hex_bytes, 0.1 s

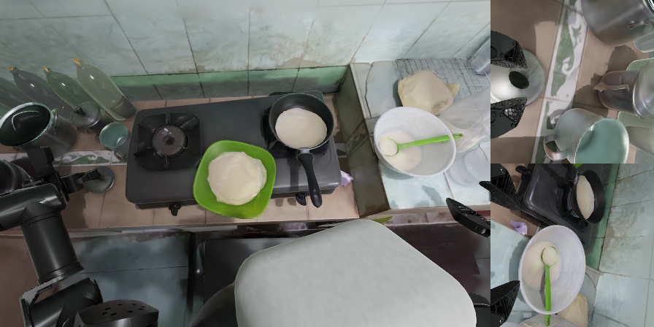R 509 525 118, -31 60 74, 92 -2 40, 92. L -593 826 246, -11 84 53, 97 -1 22, 37. Camera 911, 0 95 33, 100 0 0

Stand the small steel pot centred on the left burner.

8008008008008008000008D086A78E82E805779ADF
